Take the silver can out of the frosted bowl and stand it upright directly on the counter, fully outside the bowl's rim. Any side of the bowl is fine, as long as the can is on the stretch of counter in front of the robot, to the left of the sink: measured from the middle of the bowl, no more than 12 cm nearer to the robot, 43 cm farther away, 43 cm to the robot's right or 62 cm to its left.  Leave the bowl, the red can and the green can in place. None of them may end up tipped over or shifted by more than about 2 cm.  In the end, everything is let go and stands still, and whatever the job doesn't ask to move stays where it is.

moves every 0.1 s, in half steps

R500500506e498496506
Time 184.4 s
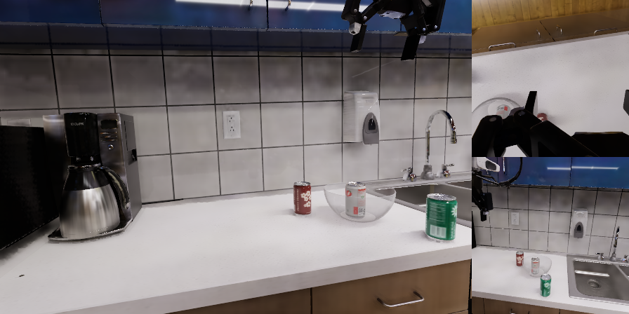C506 R560476349483598512402484491087e591413222

R503504526e493488523
R509508555501502498500e486474548
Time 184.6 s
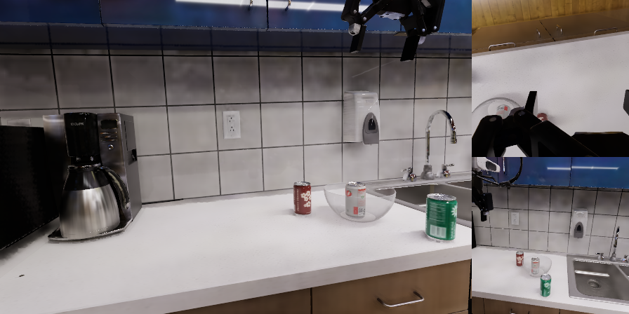C506 R560477350483598512402484491087e591413223

R515514592501502496500e476460583
R525526628502502494500e467450620
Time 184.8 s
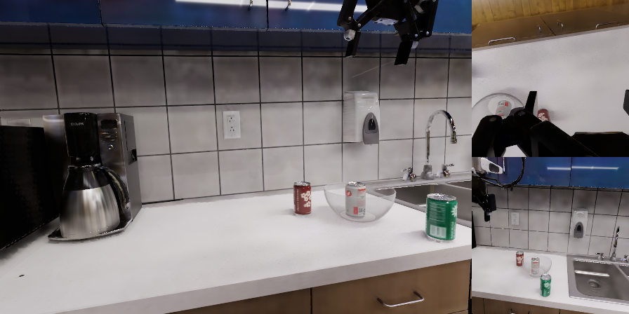C506 R560478356483598514402484492087e590411227

R536542661502502492500e461446655
R546562684501502490500e460450686
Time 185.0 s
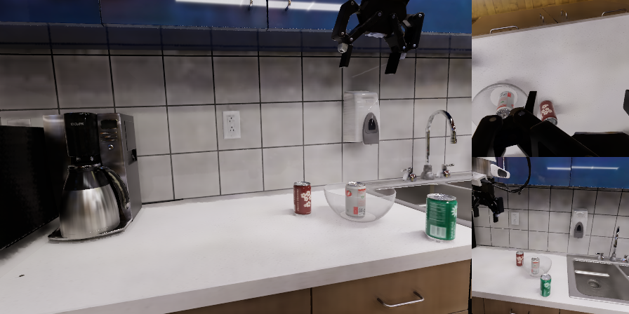C506 R562480366484598516401485493087e588407236

R556584700500502487500e461462712
R564604710500500487500e466478730
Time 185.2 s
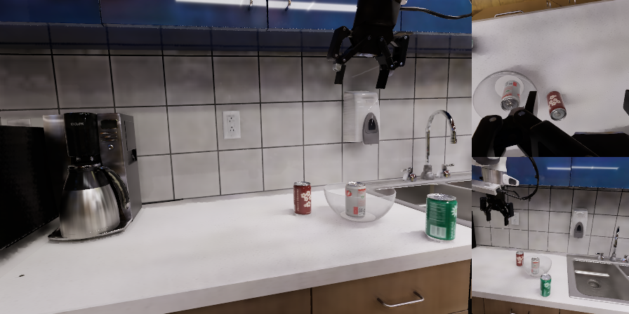C506 R566486379487598517401488494087e585404250

R571626713500500487500e472500738
R577644706500498487500e480522738
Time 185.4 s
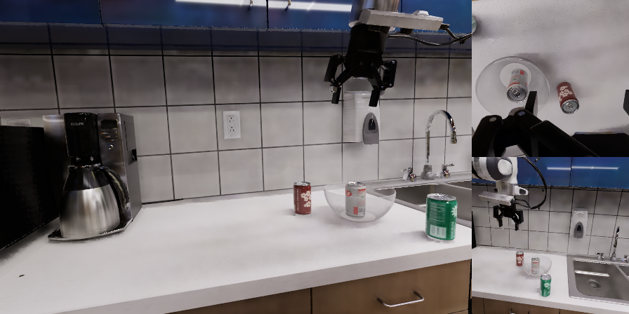C506 R571495393489598517401490495087e583404265

R581658693500498487500e489544730
R581666674500498487500e497562716
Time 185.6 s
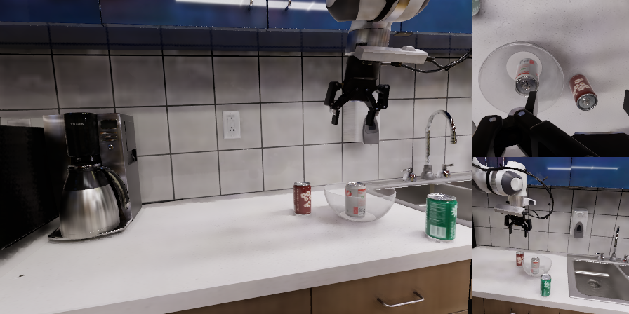C506 R576507406492598517400493495087e582406281

R578666654500496487500e503574695
R574656630499496489500e507580669
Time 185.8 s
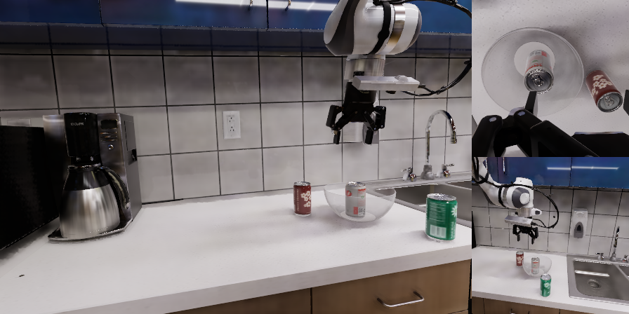C506 R582520416495598517400495495087e582411294

R565638606501496490500e510578638
R552610584500496492500e511568605
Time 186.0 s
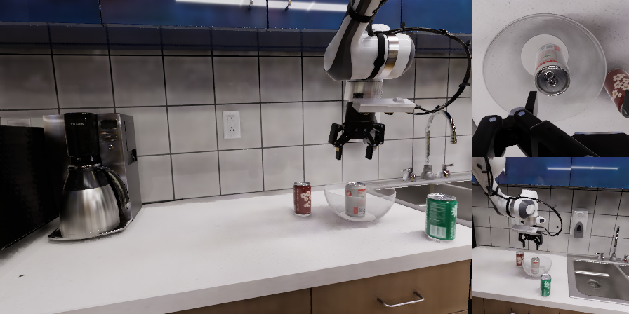C506 R586531423497599517400497495087e583416304

R537572559502496494500e508550571
R522536538e505530539
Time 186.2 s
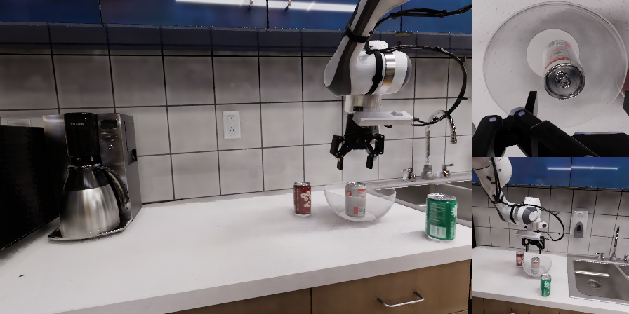C506 R589537427498599516400499495087e583420310

R512508522
R507496512
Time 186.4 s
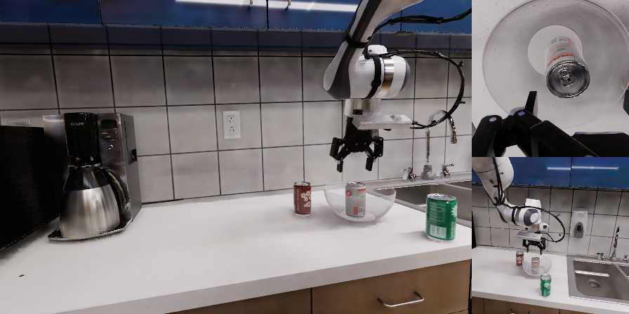C506 R589538428498599517400499494087e583421312

R507492506
R505496504
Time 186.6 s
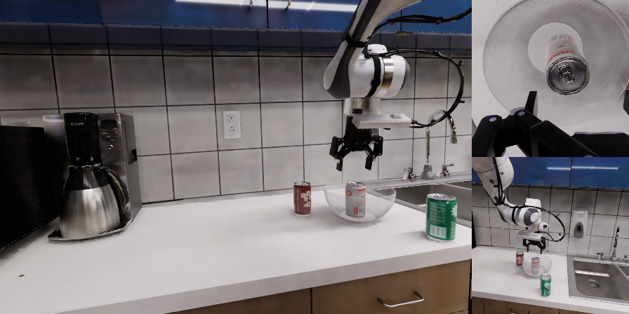C506 R589538429498598517400499494087e583421312

R506498502
R506500500
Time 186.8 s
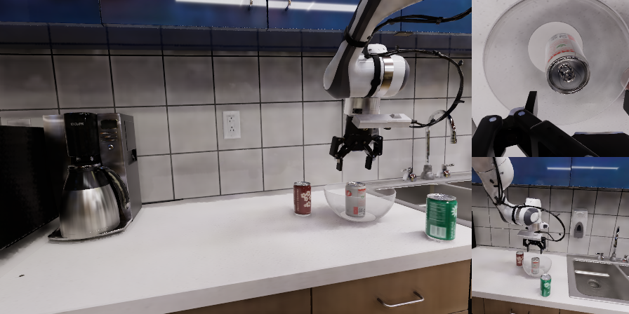C506 R589538429498598517400499494087e583421312

R506500500
R504500499
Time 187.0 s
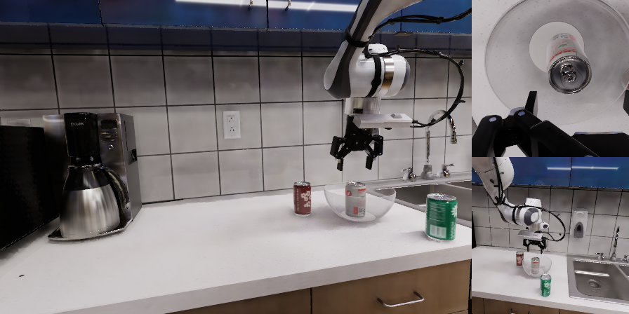C506 R590537429498598517400499493087e584421312

hold
hold
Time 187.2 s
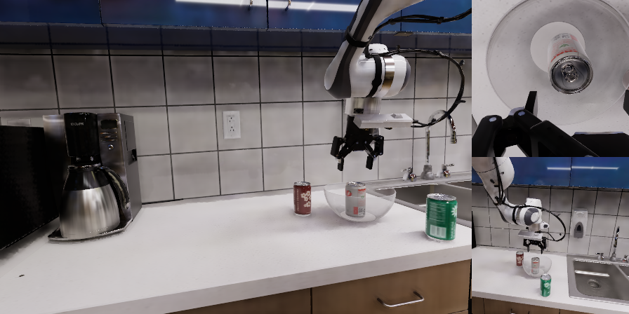C506 R590537429498598517400499493087e584421312

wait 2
R502530499
R505554497
R506568495
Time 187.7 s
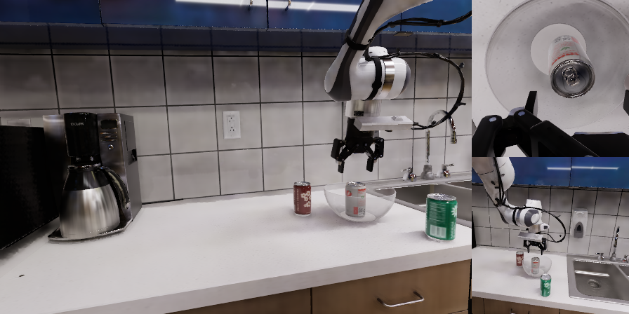C506 R591541429499599517400500493087e584422313

R505572497
R501564496
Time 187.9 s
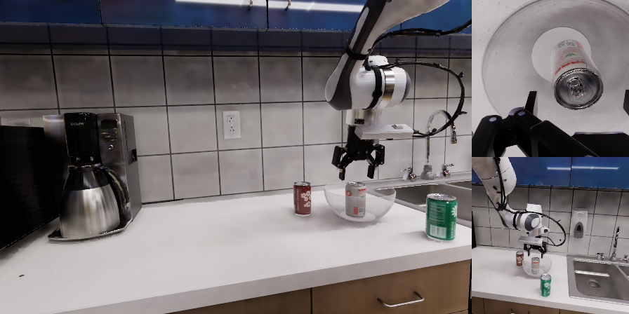C506 R591546429499599516400500493087e584424315

R499552498
R497538497
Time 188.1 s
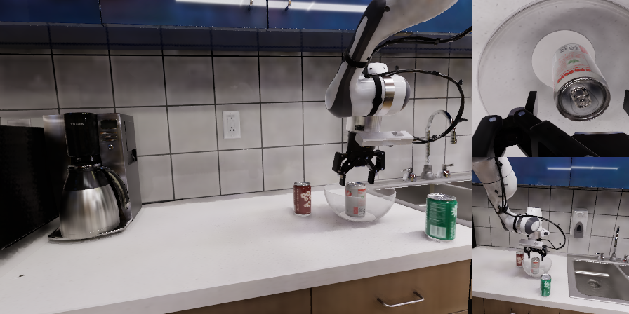C506 R592550429499599516400500493087e584426317

R495530496
R494524498
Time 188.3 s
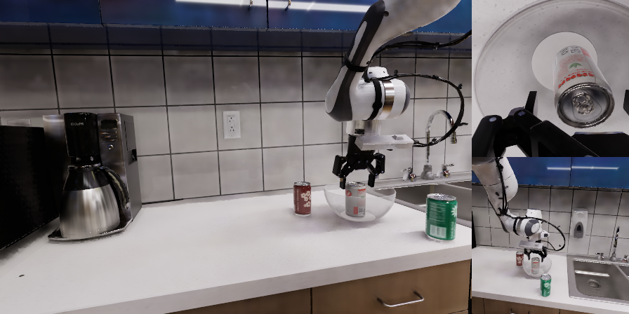C506 R592552429499599516400501493087e584427318

R494522498
R494522498
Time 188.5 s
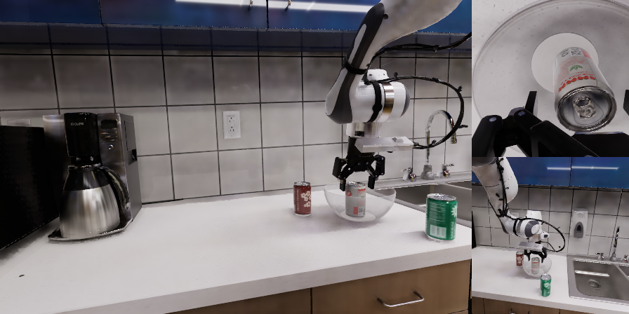C506 R592553429500599516400501493087e584428319

R494518498
R494516498
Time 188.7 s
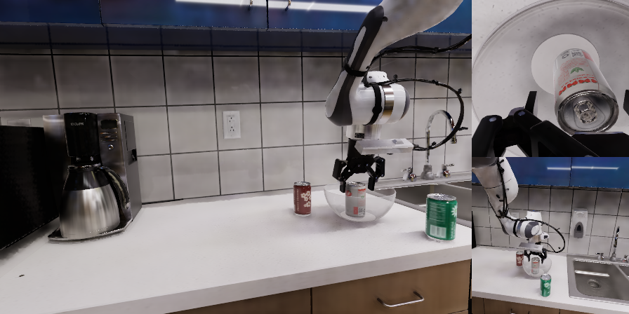C506 R592554429500599516400501493087e584428319

R494512498
R494508498
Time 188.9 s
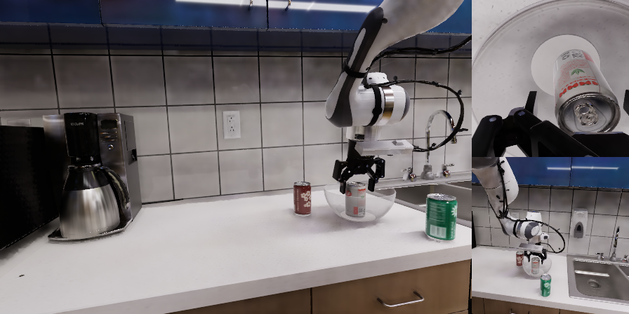C506 R592555429500599516400501493087e584428319

R494506498
R494506498
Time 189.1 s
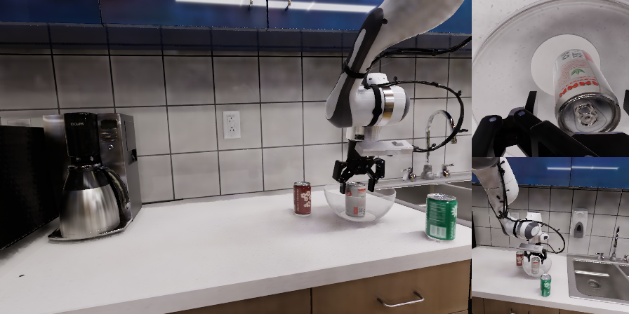C506 R592555429500599516400501493087e584428319

R495506496
R495504494501500502460
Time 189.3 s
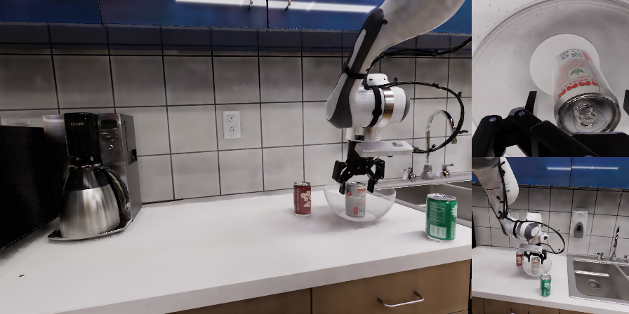C506 R591556429499599517400500493086e584429320

R495502494499500502460
R497500497500500500460
